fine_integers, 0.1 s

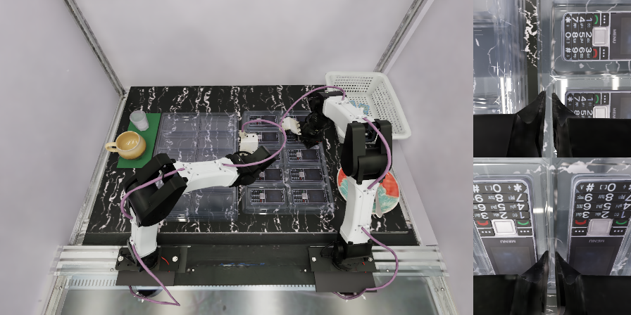R 418 -252 37, -1 26 -97, 100 -1 -1, 4. L 310 -10 45, 71 -1 -71, -1 -100 -1, 4. Camera -122 9 856, 51 2 -86, 1 -100 -2
41829,-25239,3724,-20855,-20712,-2681,390,31019,-976,4524,29032,-236,11990,445

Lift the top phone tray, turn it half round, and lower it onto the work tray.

41832,-25240,3700,-20857,-20718,-2681,0,31025,-977,4487,29022,-232,11999,0
